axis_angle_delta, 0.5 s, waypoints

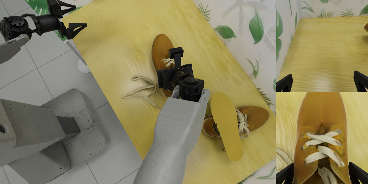R 648 -113 105, 18 53 -83, 94 -34 -1, 79. L 446 250 145, 93 1 -37, 1 -100 0, 89. Base. Camera 436 -224 753, 9 16 -98, 86 -51 0

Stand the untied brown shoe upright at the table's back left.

right position: 3.0 2.5 1.3; rotation: -0.11 -0.18 -0.98 11.9; gripper: 3.9
left gripper: 8.8
base: 0.0 0.0 -0.1
